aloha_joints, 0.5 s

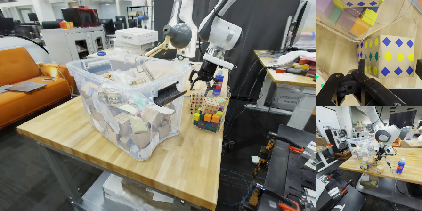R joints -31 33 4 -111 35 129 1, 548 -179 100, 8 49 -87, 81 48 34, 76. Camera 241 499 433, 56 -66 -49, -77 -64 -2
[-0.536, 0.583, 0.063, -1.937, 0.606, 2.249, 0.013, 0.87]

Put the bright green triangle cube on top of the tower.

[-0.540, 0.544, 0.043, -1.936, 0.587, 2.205, 0.016, 0.90]
